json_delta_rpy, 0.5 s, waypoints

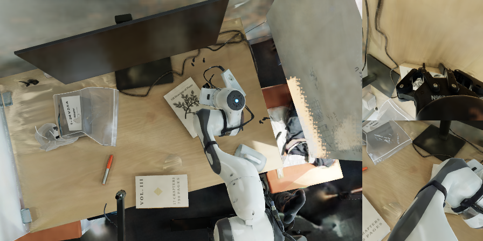R 831 31 21, 22 18 -96, -83 -49 -28, 50. Camera 617 168 1408, 9 0 -100, -11 -99 -1

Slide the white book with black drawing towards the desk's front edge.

{"arm": {"position": {"x": -33.2, "y": 64.0, "z": 0.0}, "rotation": {"roll": -4.6, "pitch": 8.0, "yaw": -0.8}, "grip": 0.86}}
